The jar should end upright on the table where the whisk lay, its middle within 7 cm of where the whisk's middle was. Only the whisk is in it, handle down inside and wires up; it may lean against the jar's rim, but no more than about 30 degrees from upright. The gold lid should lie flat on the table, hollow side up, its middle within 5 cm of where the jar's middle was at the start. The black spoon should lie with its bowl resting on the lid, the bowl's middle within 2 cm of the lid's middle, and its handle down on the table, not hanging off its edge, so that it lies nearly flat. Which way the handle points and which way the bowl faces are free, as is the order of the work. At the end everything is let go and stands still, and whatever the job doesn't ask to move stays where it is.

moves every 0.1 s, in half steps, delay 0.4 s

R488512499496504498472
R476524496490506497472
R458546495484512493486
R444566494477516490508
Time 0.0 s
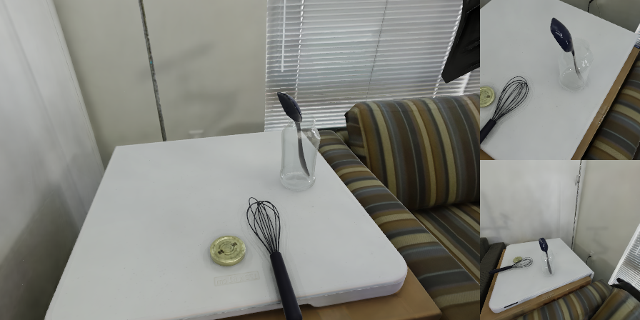C531 R570527349451568555574500567074

R438578493475520488500
R440578494475524488500
R440572494475524488500
R440572494475526488500
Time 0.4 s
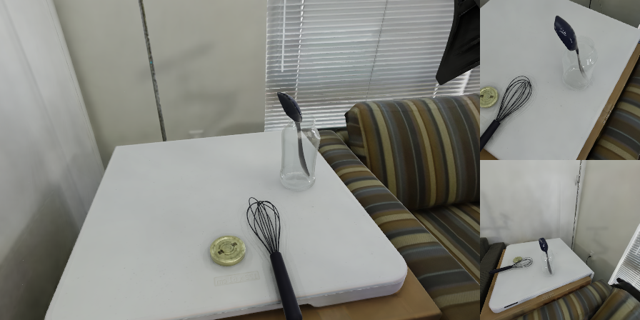C531 R566529348452570553575502566047

R454558495481522491500
R456562493481522491500
R453564490479522490500
R441574490477522488500
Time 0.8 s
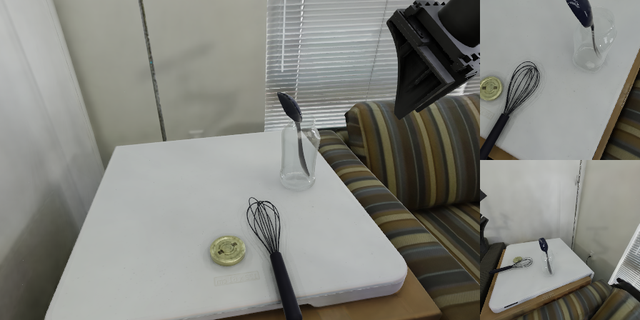C531 R555540347461579546581505559045

R455568487481518489500
R455568487481518489500
R451568486479520488500
R439574489477520488500
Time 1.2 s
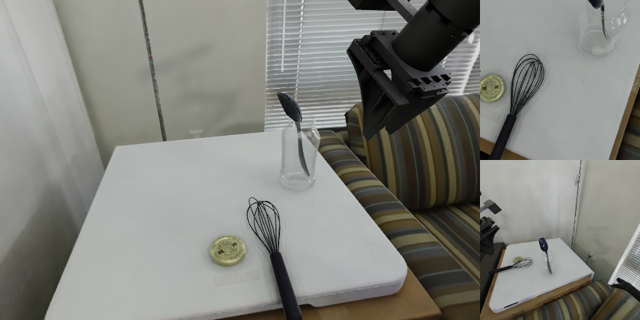C531 R547548346468585541586508550045

R453570486481516489500
R453572483479516490500
R449572480477518490500
R437578479475518490500
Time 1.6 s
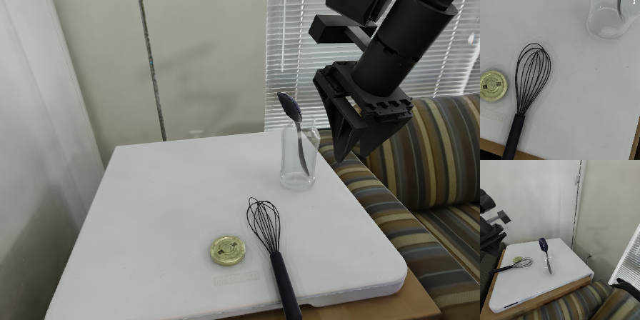C531 R540555345474590536590509543045

R458568477479514490500
R460568475479514492500
R460562475479514492500
R453562479479512492500
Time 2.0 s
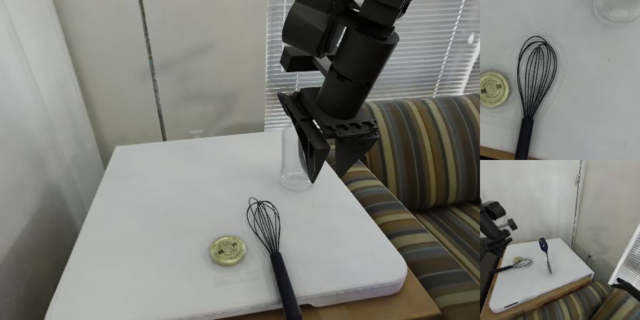C531 R530565345483594529594507533045

R468560476480510493500
R474558476482508493500
R480550476482506493500
R478546478484506493500
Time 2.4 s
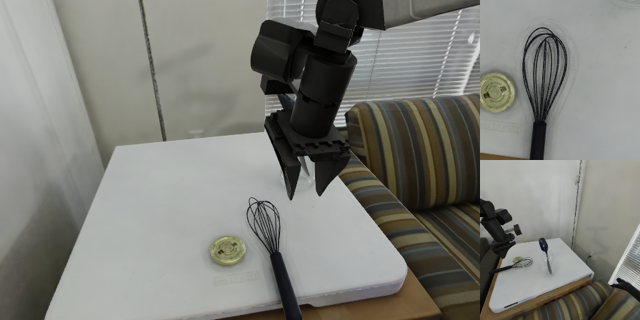C531 R523572344487597522596507526045

R484548477486504493500
R486548477486504493500
R490546475486502493500
R490546477486504493500
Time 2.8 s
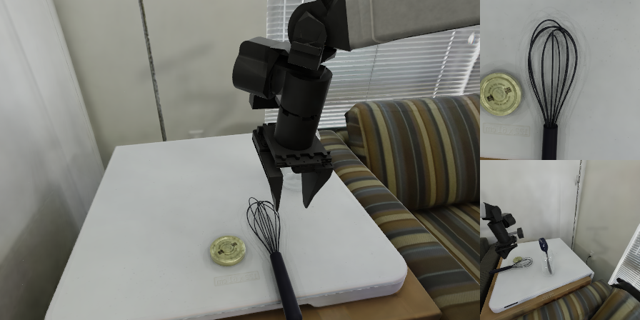C531 R519576343490598517598506521045

R492546477487504491500
R494544477489502491500
R495542480490500493500
R499536480490500493500
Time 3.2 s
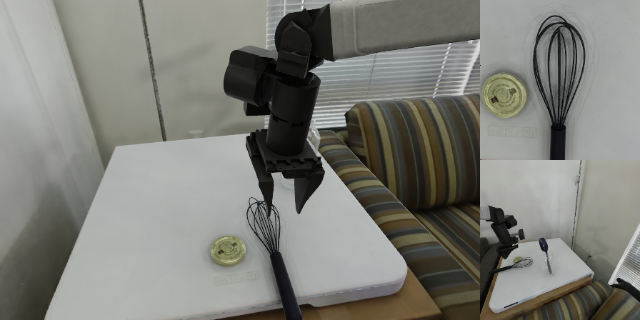C531 R516578343491598515598506519045

R501534480492500493500
R503534480492500493500
R505536480492500493500
R505534482492498493500
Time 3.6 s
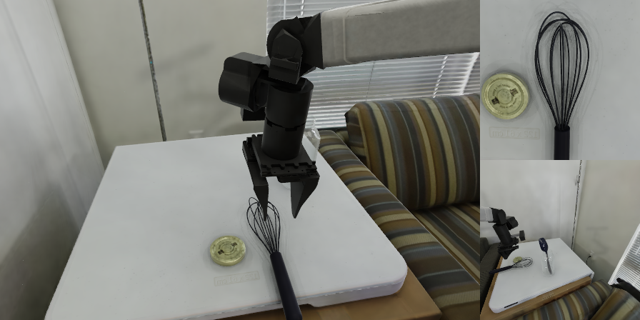C531 R515580343492599513598506517045

R507530486494498494500
R507522490494500494500
R506510496
R504500498
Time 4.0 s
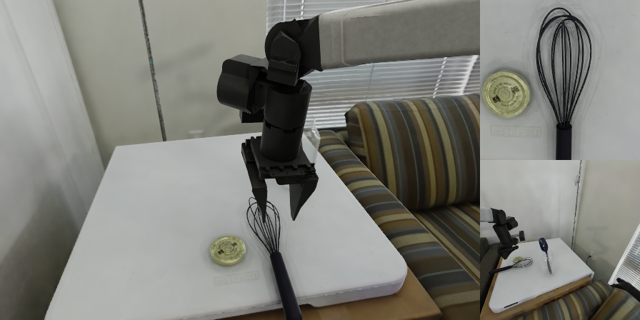C531 R514581341492599512598506517045

R498492502
R498488504
R498490504
R498490504
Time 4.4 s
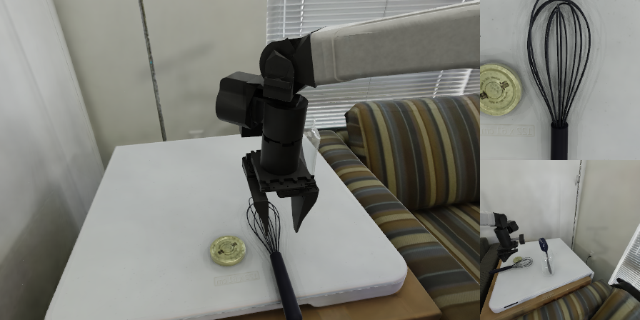C531 R515586340496600508599503517045

R496490504
R496490504
R496490504
R498494504
R500496502
R498496502
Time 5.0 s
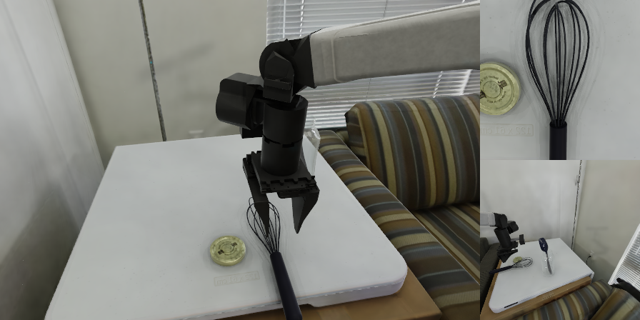C531 R516585340496600508599503517045

R500496502
R500496502
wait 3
R498512502
R498526502
R498552500502500500500
R508570495
R515570491499500492500
R513552493499500492500
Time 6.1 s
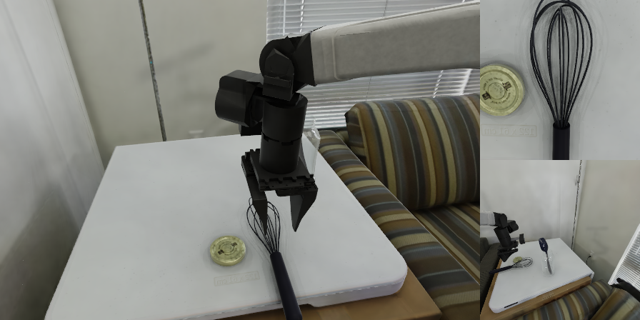C531 R514585340494599509598505517045

R510550495499498492500
R513556493499498492500
R513564491499498490500
R521568488497498488500
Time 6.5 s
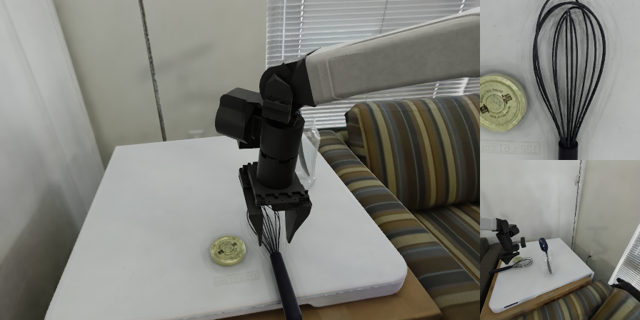C531 R513592341492599511598506517045

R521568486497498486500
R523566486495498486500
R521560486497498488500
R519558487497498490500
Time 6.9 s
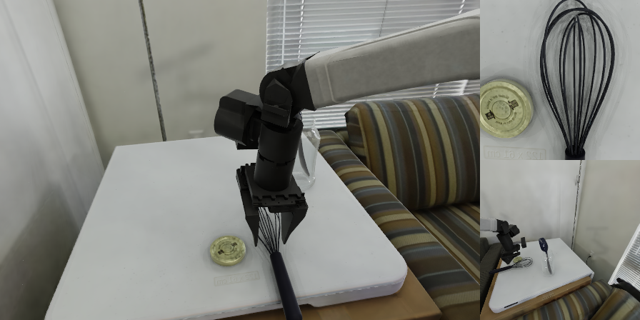C531 R511594342489599512598509517045

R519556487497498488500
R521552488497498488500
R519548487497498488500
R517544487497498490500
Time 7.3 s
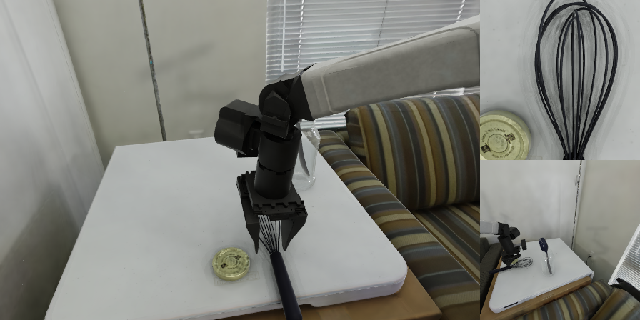C531 R512597342490599511598508517045

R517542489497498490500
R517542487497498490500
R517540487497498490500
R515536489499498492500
